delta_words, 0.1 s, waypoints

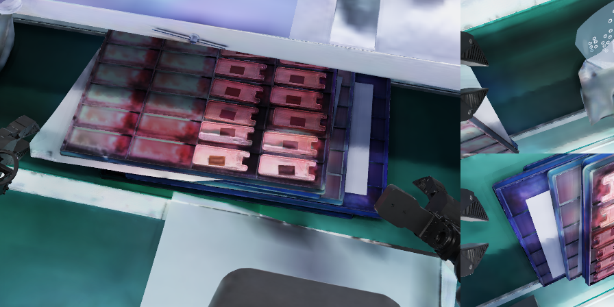R 334 913 525, 1 69 72, 51 -62 59, 30. L -384 895 644, 11 68 73, 48 -68 56, 30. Camera 990, 0 83 56, 100 0 0

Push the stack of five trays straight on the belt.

R right 7 down 10 away 57 tipnear 4 ccw 5 tipright 5 close 1 L right 14 down 15 away 64 tipnear 5 ccw 5 tipright 6 open 1
